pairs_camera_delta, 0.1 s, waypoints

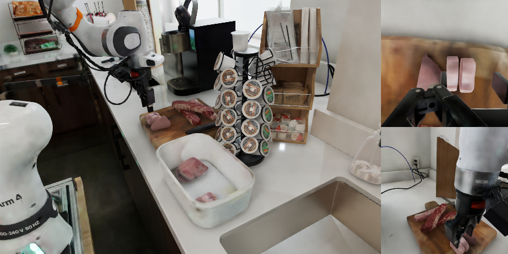R -167 -76 985, 8 86 50, -49 -40 77, 60. Camera 512, -8 -86 -50

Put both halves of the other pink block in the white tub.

position x=+1 y=+16 z=+9 rotation rx=+0.1 ry=+0.0 rz=-0.4 grip=+1
